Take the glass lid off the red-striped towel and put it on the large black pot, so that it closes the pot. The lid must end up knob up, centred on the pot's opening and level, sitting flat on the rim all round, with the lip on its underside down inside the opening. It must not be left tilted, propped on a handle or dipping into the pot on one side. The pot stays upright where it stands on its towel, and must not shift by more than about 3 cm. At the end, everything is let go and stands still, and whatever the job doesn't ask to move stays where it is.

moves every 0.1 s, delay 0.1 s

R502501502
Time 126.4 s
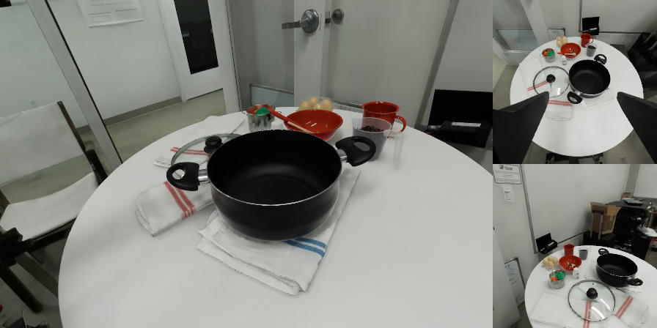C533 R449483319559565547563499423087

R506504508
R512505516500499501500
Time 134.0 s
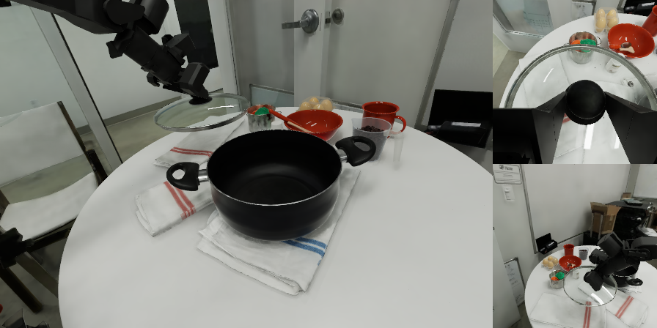C533 R469545398547575547572499431041

R567500428499510500490
R569500413500511500490
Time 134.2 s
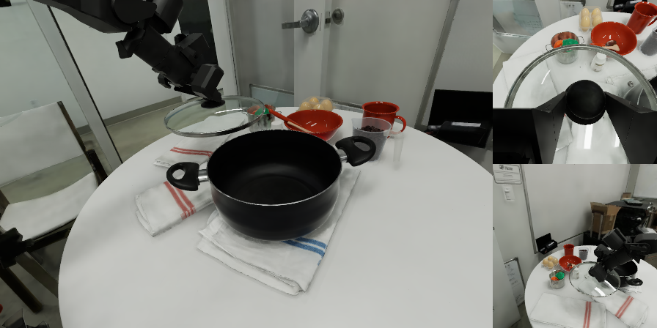C533 R480545387550575544568499426041

R561500407501511500490
R548502411500510500490
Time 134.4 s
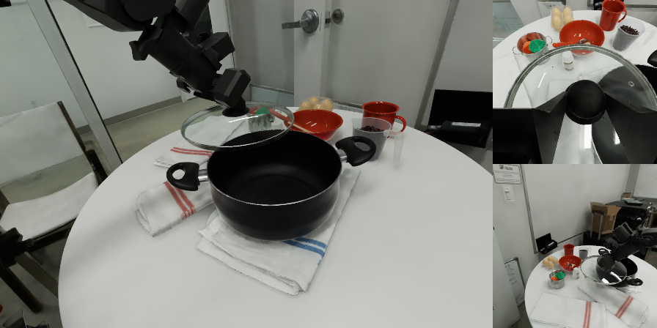C533 R494545369553575540561499421041

R533501427500508500490
R518500455500504500490
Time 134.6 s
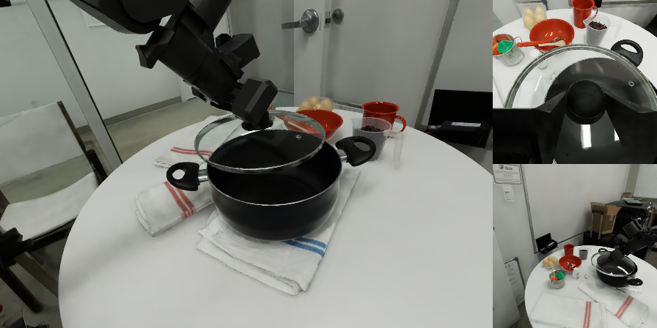C533 R503545351556575536555499416041

R506500483
R500500498
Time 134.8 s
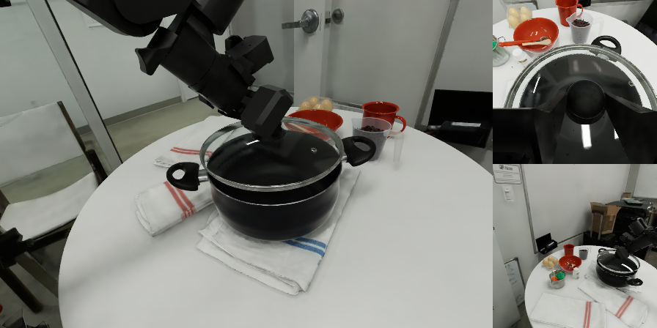C533 R506545344557575535553499415041

R498499502
hold
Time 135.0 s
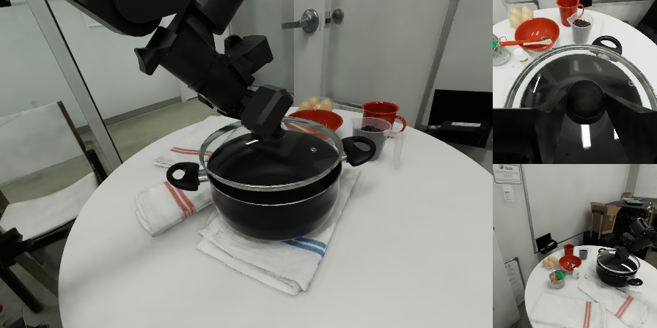C533 R506544344556575535554499416041

hold
hold
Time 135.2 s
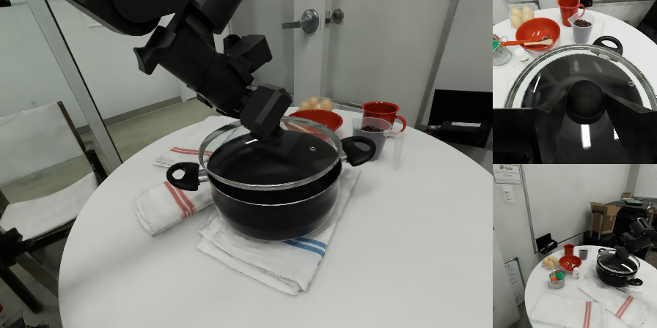C533 R506544344556575535554500416041

hold
R502503500
R504507500
R505508499
R502508500
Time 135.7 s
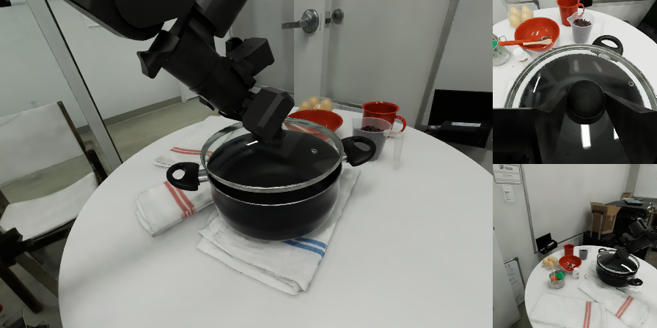C533 R507546344556575535554500416041

R501507500
R501507500
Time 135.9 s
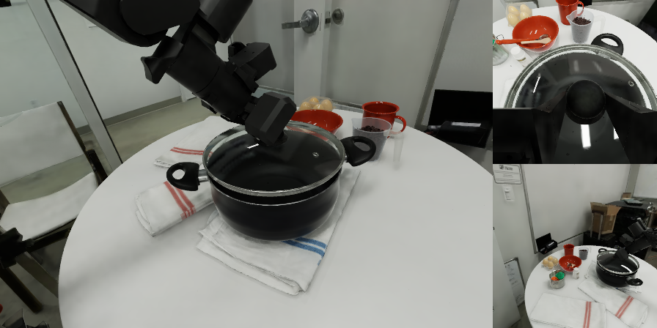C533 R507547344556575535553500415041

R501507500
R500504500
